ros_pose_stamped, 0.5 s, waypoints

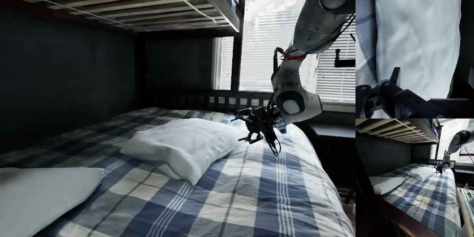R 497 -563 187, 87 -20 -45, 43 -12 89, 88. Camera 384 426 454, 36 -91 -21, -93 -37 0
pose: {position: {x: 0.4967, y: -0.5626, z: 0.1875}, orientation: {x: 0.672, y: 0.523, z: 0.330, w: 0.407}}
gripper: {position: 0.0880}

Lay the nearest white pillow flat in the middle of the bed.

pose: {position: {x: 0.4977, y: -0.5656, z: 0.1845}, orientation: {x: 0.672, y: 0.519, z: 0.331, w: 0.413}}
